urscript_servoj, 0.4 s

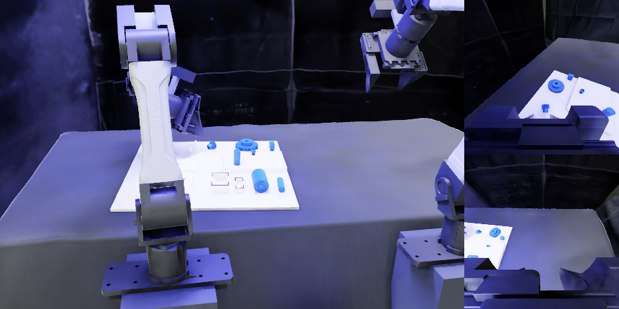R joints 0 73 71 -43 0 1, 330 -249 209, 70 0 -71, -1 -100 -1, 74. L joints 5 124 87 -14 56 48, 508 169 61, 42 -80 -43, -89 -45 -4, 34. Camera -576 231 441, 92 -13 -38, -14 -99 0
servoj([-0.0038, 1.2743, 1.2311, -0.7482, -0.0047, 0.0103]) # right
rq_move(0) # right
servoj([0.0794, 2.1625, 1.5174, -0.2400, 0.9732, 0.8329]) # left
rq_move(137) # left

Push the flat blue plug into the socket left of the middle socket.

servoj([0.0830, 2.1871, 1.5033, -0.2475, 1.0128, 0.8507]) # left
